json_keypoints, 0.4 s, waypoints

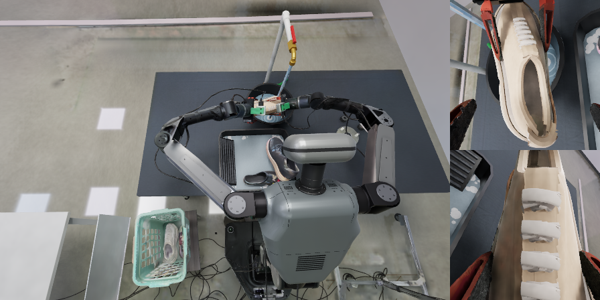R 523 4 239, 21 84 -51, 78 16 60, 63. L 472 104 297, 41 -61 -68, -83 5 -55, 91. Camera -67 288 1166, 36 -2 -93, -6 -100 0
{"right": {"points": [497.0, -96.2, 299.3, 490.1, -2.6, 213.7, 555.4, 10.8, 263.4]}, "left": {"points": [422.7, 177.4, 378.1, 425.4, 106.7, 266.4, 517.7, 100.6, 327.5]}}

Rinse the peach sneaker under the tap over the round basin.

{"right": {"points": [494.4, -96.4, 295.0, 502.2, 1.7, 223.2, 535.9, 8.1, 248.1]}, "left": {"points": [422.7, 177.4, 378.1, 425.3, 106.7, 266.4, 517.8, 100.6, 327.6]}}
